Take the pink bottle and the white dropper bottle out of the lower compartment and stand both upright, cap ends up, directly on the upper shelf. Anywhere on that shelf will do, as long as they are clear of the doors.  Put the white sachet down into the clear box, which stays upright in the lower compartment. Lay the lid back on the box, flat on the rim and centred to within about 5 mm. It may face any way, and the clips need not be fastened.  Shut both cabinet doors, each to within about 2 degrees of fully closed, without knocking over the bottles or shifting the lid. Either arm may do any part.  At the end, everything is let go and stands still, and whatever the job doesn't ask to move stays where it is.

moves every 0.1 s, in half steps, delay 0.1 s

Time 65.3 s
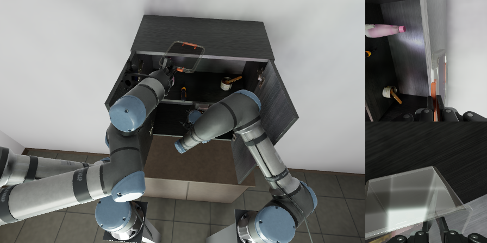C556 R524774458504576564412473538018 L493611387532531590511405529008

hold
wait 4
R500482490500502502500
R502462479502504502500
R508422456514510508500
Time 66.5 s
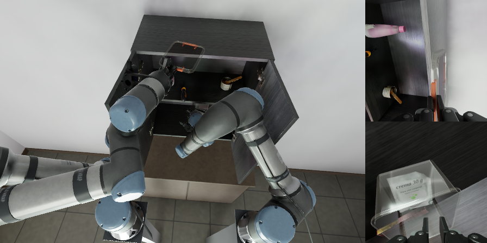C556 R526762450506571570416466541018 L493611387532531590511405529008

R541320348528538542500
R546314349523538547500
R551308355518538552500
R555300366512538557500
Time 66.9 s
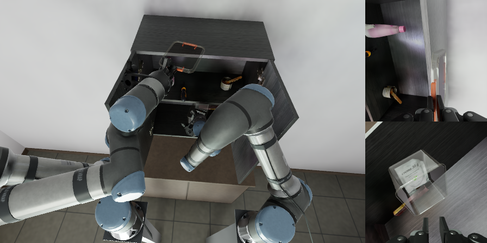C556 R531741432506564577429448548018 L493611387532531590511405529008

R557294376507538560500
R558290386504538564500
R560288394502536567500
R561286399500536567494 L506504487504510497492
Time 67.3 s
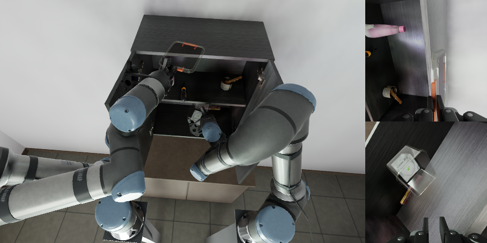C556 R537716417503562579453432556018 L493611387532531590511405529008

R562284403498534569494 L509506474508520497492
R563282409499534571492 L523524447515540495492
R563280411499534573490 L535542425519556494492
R564278417501534575500 L547580420515562495492
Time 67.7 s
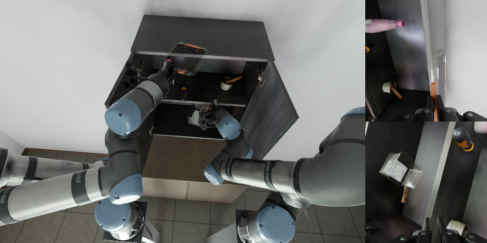C556 R544690406497562579482422560012 L495612384539528588512404526008

R565276421502534577500 L553612421511564496492
R568274425502534579500 L557654447502554500492
R568270429503534583500 L557686469495546505492
R575270431501532585500 L558712494489538508492
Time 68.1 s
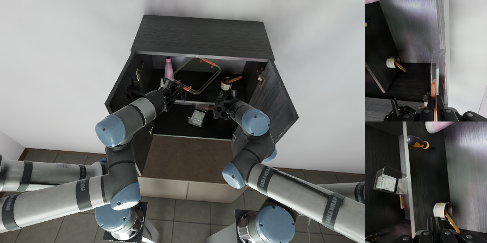C556 R551663396489559580516422560008 L501625376561524576516403518008

R580270435500530589500 L555726512487532508492
R592276436497526594494 L551730523487526508492
R602280437496524600494 L546732528487524508492
R617306438498522600494 L540730529489520508492
